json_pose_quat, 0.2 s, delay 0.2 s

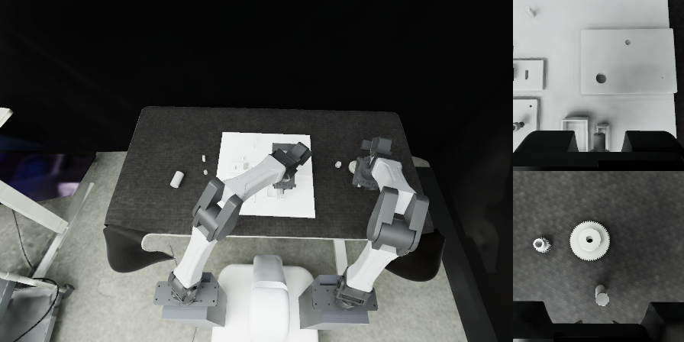R 376 -352 52, 38 -11 -92, -25 -97 2, 36. L 359 -58 60, 42 -1 -91, -3 -100 0, 12. Camera -122 18 969, 52 2 -85, 3 -100 -1
{"right": {"position": [0.376, -0.352, 0.052], "rotation": [0.034, 0.972, -0.121, 0.200], "gripper": 0.036}, "left": {"position": [0.359, -0.058, 0.060], "rotation": [0.003, 0.977, -0.017, 0.214], "gripper": 0.012}}

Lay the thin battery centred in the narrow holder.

{"right": {"position": [0.380, -0.359, 0.053], "rotation": [0.032, 0.967, -0.134, 0.217]}, "left": {"position": [0.360, -0.064, 0.056], "rotation": [0.007, 0.976, -0.013, 0.217], "gripper": 0.000}}
